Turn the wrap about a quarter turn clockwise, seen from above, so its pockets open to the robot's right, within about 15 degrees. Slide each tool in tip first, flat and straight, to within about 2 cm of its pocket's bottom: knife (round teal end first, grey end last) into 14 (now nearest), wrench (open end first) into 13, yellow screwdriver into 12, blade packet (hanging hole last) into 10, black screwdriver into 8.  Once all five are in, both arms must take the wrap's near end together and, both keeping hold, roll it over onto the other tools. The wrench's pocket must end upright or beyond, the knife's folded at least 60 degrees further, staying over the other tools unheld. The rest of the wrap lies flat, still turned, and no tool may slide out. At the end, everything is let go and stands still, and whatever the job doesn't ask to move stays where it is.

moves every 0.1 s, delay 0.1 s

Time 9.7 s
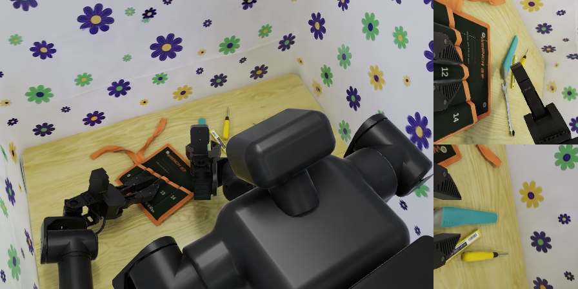C553 R494759447494557582600501507047e580732378 L460764414570541559564500423021e443721300

R501502500 L505496507501517499490
R501503500 L504497507501516500490
R500503500 L502498506501513500490
R500502500 L501499505501510500490
L501500504500505500490
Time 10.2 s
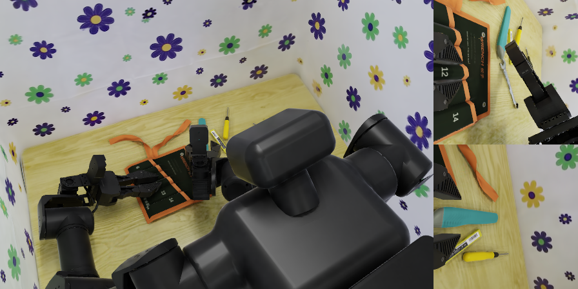C553 R494760447494557582600500507048e579732378 L462764416583541538541500409021e442719320

L501500503
hold
L502500500
L502500499
L502500499
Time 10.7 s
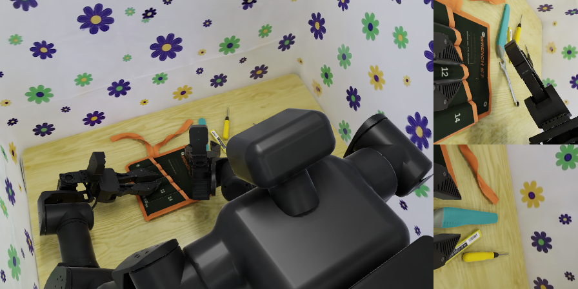C553 R493760447494557582600500507048e579732378 L462764417584541536539500408021e442718324

L502500499
L502500499
hold
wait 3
R498508502e503499509
R498524509500499500500e506495526
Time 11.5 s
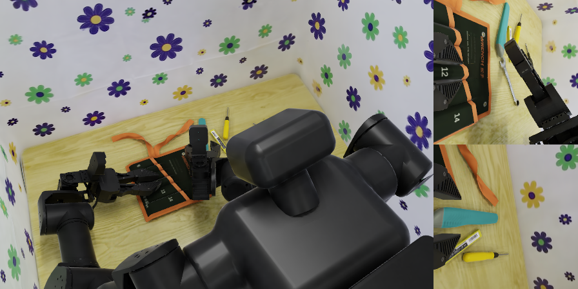C553 R493760447494557582600501507048e579732379 L462764417584541535539500408021e442718324

R503528514e508493531
R504515511e506496519
R501502504
hold
hold
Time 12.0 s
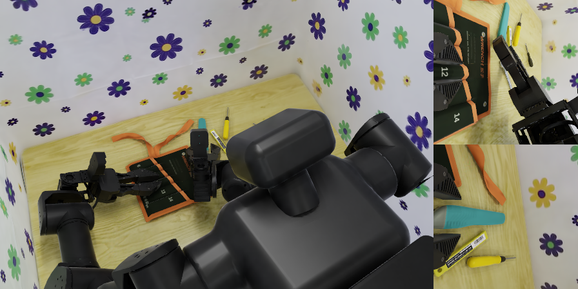C553 R494768450494557582600500508048e581730387 L462764417584541535539500408021e442718324

hold
hold
R500500500500500500467
R499501500500500500467
R499501500500500500474
R500501501500500500482
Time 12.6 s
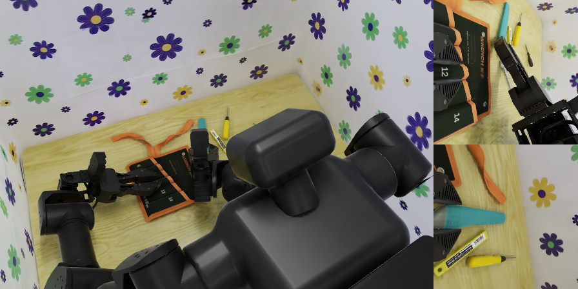C553 R494768450494557582600500508034e581730387 L462764417584541535539500408021e442718324

R500501500500500500482
R500501500500500500482
R501492500
R501483500
R502476498500496501490
R504473495500493501490
R512480489501487501490e535500499
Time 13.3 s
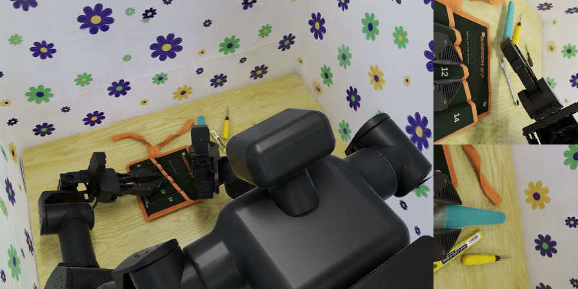C553 R494763449491558581599499511034e584730389 L462764417584541535539500408021e442718324

R515487483501482501490e548499496
R519494483500484500490
R515493486500487500490
R508494493500493500490
R503496497e506500495
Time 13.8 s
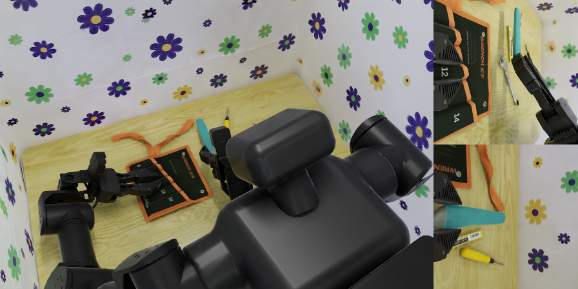C553 R501758443471558577593499536034e602728390 L462764417584541535539500408021e442718324

R499497499e500502493
R499497499
R500496500
R500496500
R500498500
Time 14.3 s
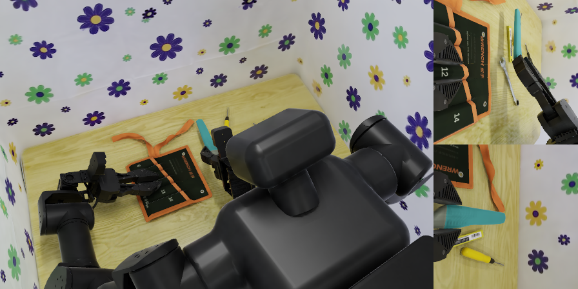C553 R501757443471558576593500536034e603728389 L462764417584541535539500408021e442718324

hold
hold
R499499500e500500499
R497498502500499502490e500500499
R494497503501499503490e501500499
R493496506501498504490e500500499
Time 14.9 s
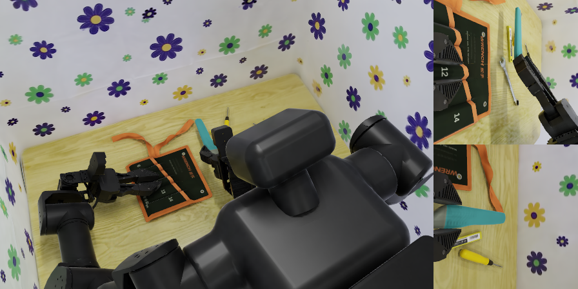C553 R500757443469557576593501537034e603728389 L462764417584541535539500408021e442718324

R489495507501497504490e500501498
R489494509502497505490e500501498
R486493510503496506490e501501497
R486493511503495506490e501501497
R486492513503494506490e501501496
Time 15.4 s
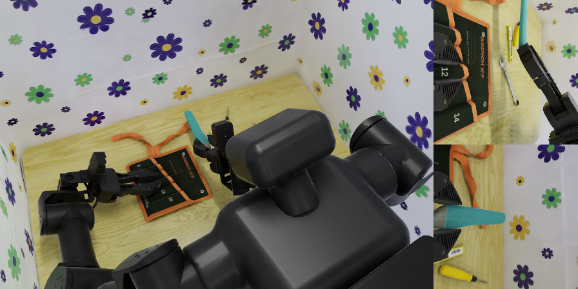C553 R493752446458550576589509544034e603728388 L462764417584541535539500408021e442718324

R485489513504494507490e501501496
R485488514504493507490e501501496
R484487513505492507490e501501496
R486486513506492506490e501501496
R486486511506491506490e502501495
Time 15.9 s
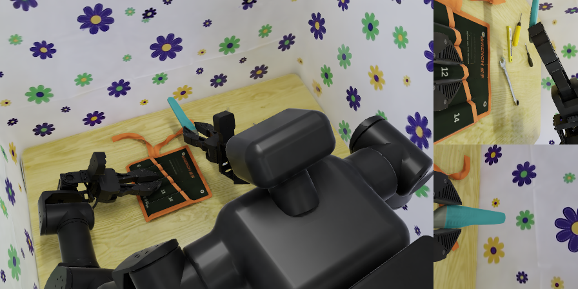C553 R483744452441537572580516558034e604729386 L462764417584541535539500408021e442718324

R487485511506490506490e502501495
R489485510506489505490e502501494
R491486507507489504490e502501494
R492487505508489504490e503501494
R494490503508488503490e503501494
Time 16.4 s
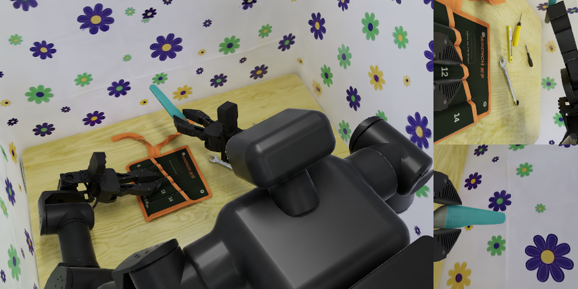C553 R476733454423521561564515576034e605729383 L462764417584541535539500408021e442718324

R496492501507487501490e503501493
R499495499507487500490e503501493
R501498497508487499490e503501493
R504503494507486498490e503500493
R506506492507486497490e503500493
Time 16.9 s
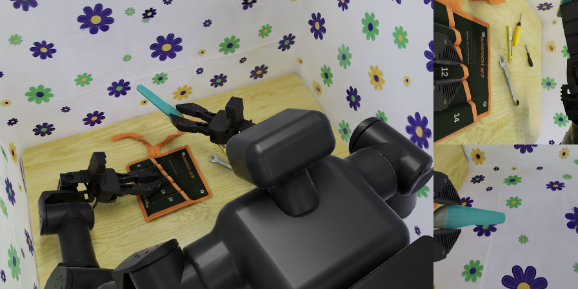C553 R473728451409511540541504591034e607729380 L462764417584541535539500408021e442718324

R509509492507487495490e503500493
R511514490506487494490e503500494
R514517488504486493490e503500494
R517521487504486493490e503500493
R519523488503487492490e503500493
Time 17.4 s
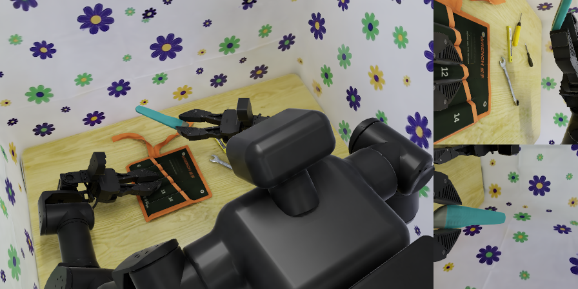C553 R478732444403516516514490598034e608729377 L462764417584541535539500408021e442718324

R522527487502488491490e503500493
R524527486502488490490e503500494
R526528485501488490490e503500494
R528527486500489490490e503500494
R530528487499490490490e503500494
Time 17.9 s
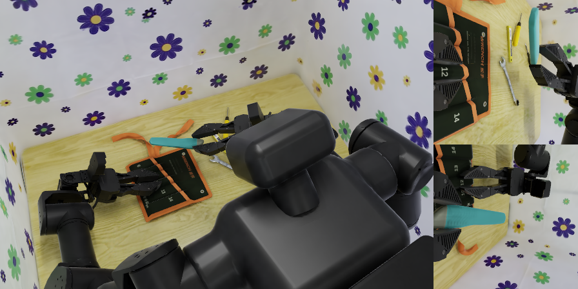C553 R489744435406532493488485598034e610729374 L462764417584541535539500408021e442718324

R530527487499490490490e503500495
R530526487498490490490e502500495
R530523487498491491490e502500495
R529521488498493491490e503500495
R528520489497494491490e503499495
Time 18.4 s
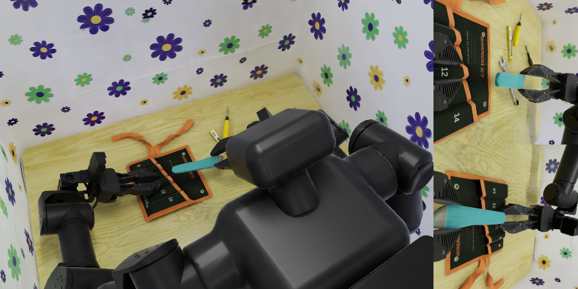C553 R504755427415548476467490594034e611729372 L462764417584541535539500408021e442718324

R526517490497494493490e502500496
R523514492497495494490e501500497
R520513493497496494490e501500497
R515510494498497495490e501500497
R511508495498498497490e501500497
